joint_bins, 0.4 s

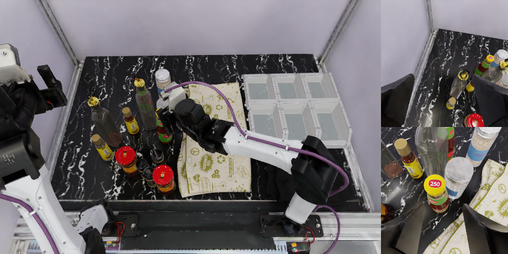R joints 57 97 73 -1 16 7, 311 93 199, 71 58 -40, 63 -78 1, 58. L joints 24 57 100 -56 12 3, 230 380 458, 95 21 -22, 22 -98 1, 86. Camera -177 6 953, 51 2 -86, 0 -100 -2

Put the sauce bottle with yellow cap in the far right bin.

129 128 129 127 129 128 170 129 128 128 128 130 128 255
